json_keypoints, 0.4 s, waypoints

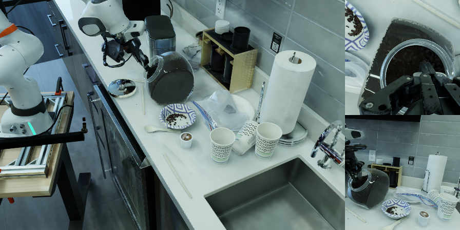R 477 99 158, 43 8 -90, -47 87 -15, 3. Camera 506 -1091 921, 5 76 -65, 100 -6 0
{"arm": {"points": [425.6, 90.1, 265.9, 482.6, 89.3, 159.6, 471.5, 109.5, 156.1]}}

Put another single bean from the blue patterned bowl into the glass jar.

{"arm": {"points": [442.8, 93.8, 250.0, 499.0, 92.6, 143.5, 489.8, 110.1, 140.3]}}
